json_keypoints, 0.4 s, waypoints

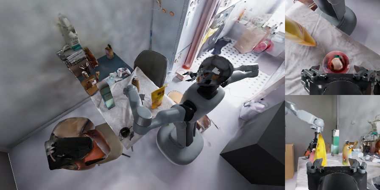R 276 -228 199, 41 91 0, 91 -41 0, 79. L 310 323 125, -21 -15 -97, -58 81 -1, 100. Camera -98 659 1201, 41 -35 -84, -65 -76 0
{"right": {"points": [226.6, -336.9, 199.4, 230.9, -207.2, 199.3, 321.1, -247.9, 199.3]}, "left": {"points": [334.7, 341.2, 241.2, 274.8, 371.4, 124.9, 344.9, 273.8, 125.6]}}

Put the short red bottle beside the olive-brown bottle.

{"right": {"points": [226.5, -336.8, 199.4, 230.3, -206.8, 199.3, 321.7, -248.2, 199.3]}, "left": {"points": [327.6, 336.1, 211.9, 267.5, 366.5, 95.8, 337.7, 268.7, 96.3]}}
